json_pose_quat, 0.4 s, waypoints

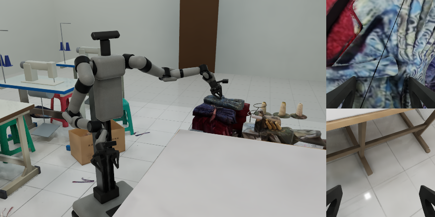R 486 -280 150, 76 -10 -64, 3 -98 18, 89. L 324 768 264, 43 29 -85, 54 -84 -2, 60. Base. Camera 1611 -894 922, -71 61 -34, 65 76 0
{"right": {"position": [0.486, -0.280, 0.150], "rotation": [0.078, 0.905, 0.051, 0.416], "gripper": 0.089}, "left": {"position": [0.324, 0.768, 0.264], "rotation": [0.084, -0.925, -0.268, -0.258], "gripper": 0.060}, "base": [0.000, 0.000, 0.000]}

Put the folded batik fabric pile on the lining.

{"right": {"rotation": [0.079, 0.904, 0.051, 0.417]}, "left": {"position": [0.324, 0.767, 0.256], "rotation": [0.083, -0.925, -0.268, -0.257], "gripper": 0.061}}
